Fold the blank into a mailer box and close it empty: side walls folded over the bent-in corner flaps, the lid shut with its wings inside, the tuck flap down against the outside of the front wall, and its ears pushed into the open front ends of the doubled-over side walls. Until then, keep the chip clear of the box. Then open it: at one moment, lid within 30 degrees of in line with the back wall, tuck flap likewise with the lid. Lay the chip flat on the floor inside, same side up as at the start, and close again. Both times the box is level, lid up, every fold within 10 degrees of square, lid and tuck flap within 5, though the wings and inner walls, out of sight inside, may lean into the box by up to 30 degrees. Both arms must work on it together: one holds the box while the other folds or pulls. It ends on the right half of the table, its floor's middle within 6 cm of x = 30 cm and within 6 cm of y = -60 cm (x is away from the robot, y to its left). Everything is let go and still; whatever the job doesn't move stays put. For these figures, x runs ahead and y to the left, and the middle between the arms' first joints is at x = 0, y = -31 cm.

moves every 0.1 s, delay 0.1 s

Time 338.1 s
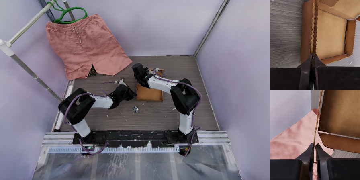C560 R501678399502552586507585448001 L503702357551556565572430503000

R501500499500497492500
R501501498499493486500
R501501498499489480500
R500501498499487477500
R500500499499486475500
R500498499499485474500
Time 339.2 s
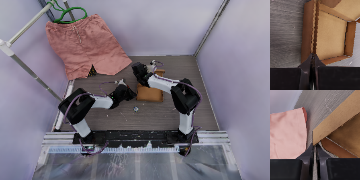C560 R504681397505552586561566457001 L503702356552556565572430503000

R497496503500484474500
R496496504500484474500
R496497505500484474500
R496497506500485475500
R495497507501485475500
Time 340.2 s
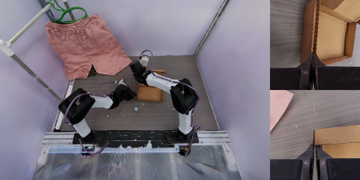C560 R507681395506552585598513486001 L503702356552556565572430503000

R492496509502488483500
R491496510502493490500
R490496510502496496500
R490496510
R489496510502499502500
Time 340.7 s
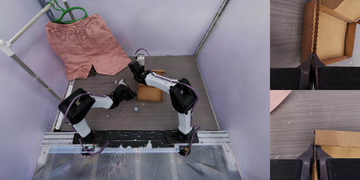C560 R507681395506551586600497495000 L503702356552556565572430503000

R489496510502500503500
R489496510502500503500
R490496509503500504500
R491494506503499504500
R492493504503499504500
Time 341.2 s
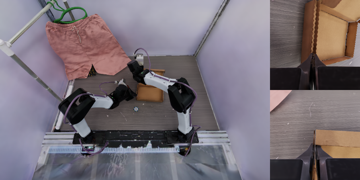C560 R507682396507552585600496495000 L503702356552556565572430503000

R492493504503499504500
R493493504503499504500
R493493504503499504500
R494493504502499504500
R495493503502500503500
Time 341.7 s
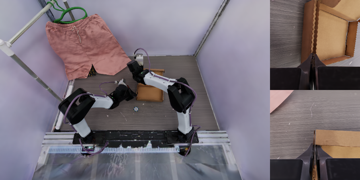C560 R506682396505551586600497496001 L503702356552556565572430503000

R497494503502500503500
R499494503
R500495503
R501496502
R502497501
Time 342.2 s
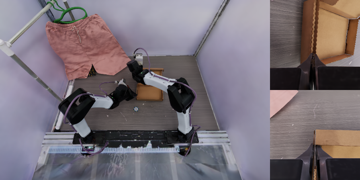C560 R504681397504550586600499497001 L503702356552556565571430503000

R502498501
R502498501
R502498500
R501498500
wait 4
R501499500500500499514
R500499500500500499509
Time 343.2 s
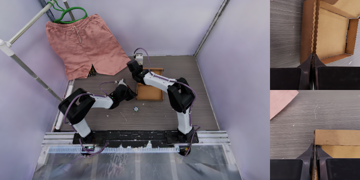C560 R504681397503550587600500496003 L503702356552556565571430503000

R500499499500500499506
R503505496498500498500
R505508495497500497500
R505508495497500497500
R505507493497500497500
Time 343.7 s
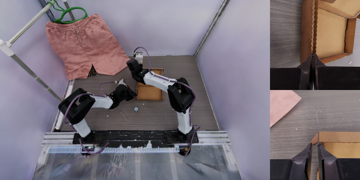C560 R503678398503548588600502496009 L503702356552556564572430503000

R505506490497500497500
R505505489497501497500
R505504487497501497500
R505500481497501497500
R504496475497500498500
R502494470497499497500
